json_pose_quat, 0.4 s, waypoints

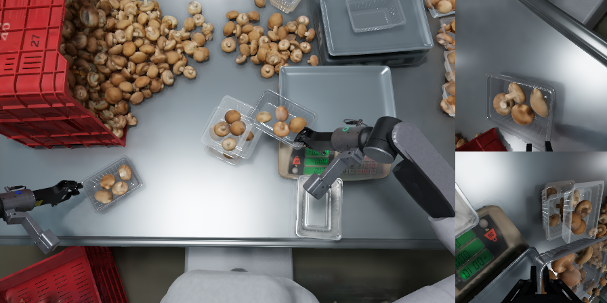R 419 -161 198, 28 47 -84, 43 72 55, 7. L 305 477 83, 33 -44 -83, -54 63 -55, 18. Camera 154 3 1037, 27 3 -96, 1 -100 -3
{"right": {"position": [0.419, -0.161, 0.198], "rotation": [0.076, 0.256, 0.924, 0.275], "gripper": 0.007}, "left": {"position": [0.305, 0.477, 0.083], "rotation": [0.082, -0.327, 0.900, -0.276], "gripper": 0.018}}

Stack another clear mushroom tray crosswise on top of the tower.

{"right": {"position": [0.427, -0.076, 0.191], "rotation": [0.064, 0.223, 0.932, 0.279], "gripper": 0.004}, "left": {"position": [0.297, 0.488, 0.076], "rotation": [0.089, -0.285, 0.912, -0.282], "gripper": 0.019}}
